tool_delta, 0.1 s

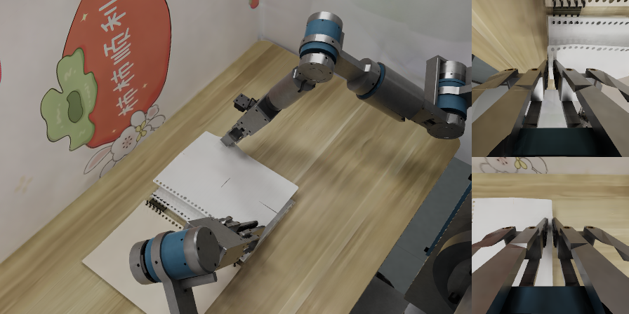R -15 880 731, -40 86 31, 60 0 80, 8. L 38 881 503, 43 72 55, -79 1 61, 8. Camera 953, 0 79 61, 100 0 0

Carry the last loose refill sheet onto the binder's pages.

R499498503500500500492 L504501501500500500492
